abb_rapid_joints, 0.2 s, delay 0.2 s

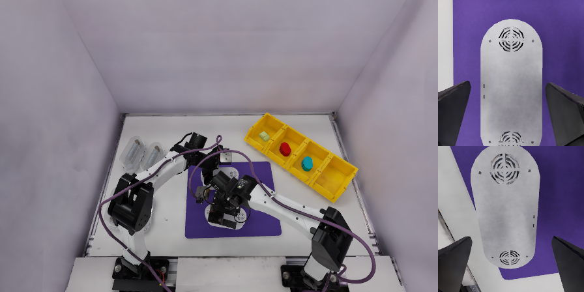R joints 55 99 80 -54 -8 -26, 196 -8 120, 5 32 -95, 99 -14 1, 90. L joints -26 110 81 -30 42 50, 364 28 104, 5 -77 -64, -100 -5 -2, 86. Camera -83 6 989, 55 3 -84, 4 -100 -1
T_ROB_R: MoveAbsJ [54.8,99.3,80.4,-53.8,-7.9,-25.8], vmax, fine, tool0;
T_ROB_R: g_MoveTo 90.0;
T_ROB_L: MoveAbsJ [-26.0,110.3,81.1,-29.8,41.8,49.6], vmax, fine, tool0;
T_ROB_L: g_MoveTo 85.6;

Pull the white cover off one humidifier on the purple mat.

T_ROB_R: MoveAbsJ [50.4,88.0,64.4,-36.2,-18.1,-27.6], vmax, fine, tool0;
T_ROB_R: g_MoveTo 90.9;
T_ROB_L: MoveAbsJ [-24.9,105.7,87.2,-43.1,44.6,50.8], vmax, fine, tool0;
T_ROB_L: g_MoveTo 87.0;
